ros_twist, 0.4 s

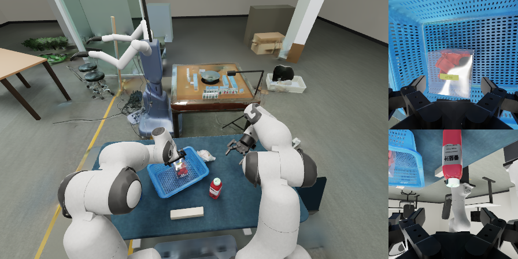R 477 -238 265, -58 69 -44, -76 -65 0, 85. L 563 86 139, 6 -22 -97, -35 91 -23, 85. Camera -45 18 1063, 69 -5 -72, -7 -100 0

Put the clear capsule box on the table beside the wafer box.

right_twist: {linear: {x: 0.000, y: 0.000, z: 0.000}, angular: {x: 0.00, y: 0.00, z: 0.00}}
right_gripper: {position: 0.085}
left_twist: {linear: {x: 0.000, y: 0.000, z: 0.000}, angular: {x: 0.00, y: 0.00, z: 0.00}}
left_gripper: {position: 0.085}
